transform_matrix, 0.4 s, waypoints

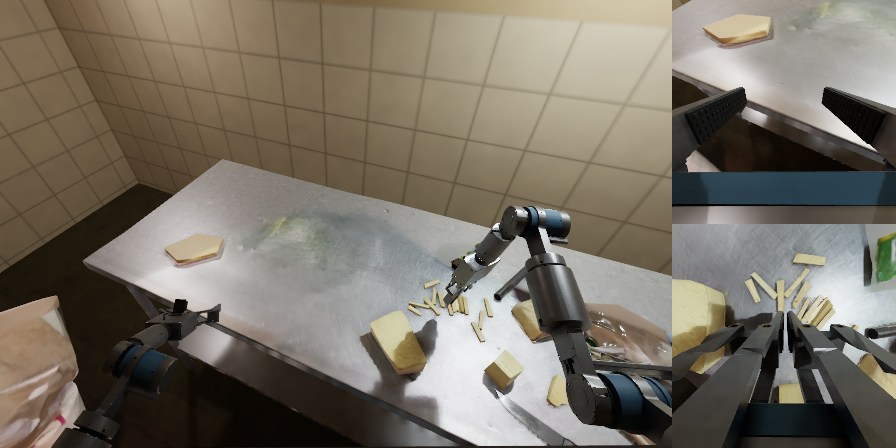R 570 -315 89, 16 8 -98, 46 -89 0, 4. L 569 392 60, 73 0 -68, -1 -100 -2, 93. Base. Camera 51 1 863, 73 0 -68, 0 -100 -1
right matrix: 0.873 0.463 0.155 0.570 0.455 -0.886 0.083 -0.315 0.176 -0.002 -0.984 0.089; gripper: 0.004
left matrix: 0.679 -0.012 0.734 0.569 -0.021 -1.000 0.003 0.392 0.734 -0.017 -0.679 0.060; gripper: 0.093
base: 0.000 0.000 0.000

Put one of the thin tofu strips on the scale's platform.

right matrix: 0.881 0.449 0.149 0.578 0.443 -0.893 0.076 -0.300 0.167 -0.001 -0.986 0.037; gripper: 0.034
left matrix: 0.678 -0.012 0.735 0.569 -0.021 -1.000 0.003 0.392 0.735 -0.017 -0.678 0.060
base: 0.000 0.000 0.001
